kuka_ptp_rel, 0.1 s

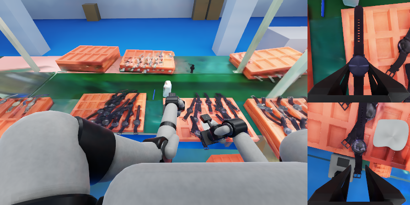R joints 23 32 -1 -135 28 82 7, 387 -209 66, 31 7 -95, 23 -97 0, 37. L joints 1 -32 -6 -69 -19 55 14, 580 -43 51, 46 -4 -89, -10 -100 -1, 43. Torso joints 703. Base. Camera 64 58 683, 70 1 -72, 0 -100 -2

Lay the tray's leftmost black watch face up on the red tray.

R: PTP_REL {A1 0.06, A2 0.00, A3 0.00, A4 0.00, A5 -0.25, A6 0.14, A7 -0.34}
R: GRIP(38.2)
L: PTP_REL {A1 -0.31, A2 0.00, A3 0.43, A4 0.74, A5 -0.13, A6 -0.63, A7 -0.05}
L: GRIP(34.2)
